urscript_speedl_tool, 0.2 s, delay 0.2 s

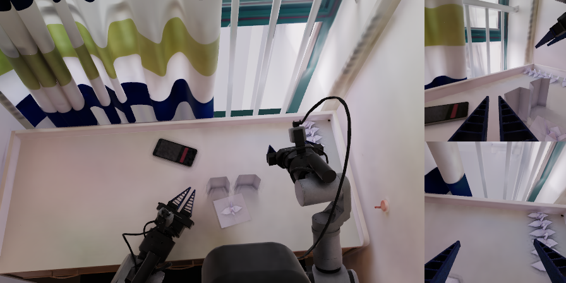R 226 1036 511, -16 59 79, 98 -1 20, 103. L -76 1091 375, 51 -11 86, 86 0 -51, 16. Camera 1228, -1 89 45, 100 1 0

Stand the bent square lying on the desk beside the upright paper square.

halt
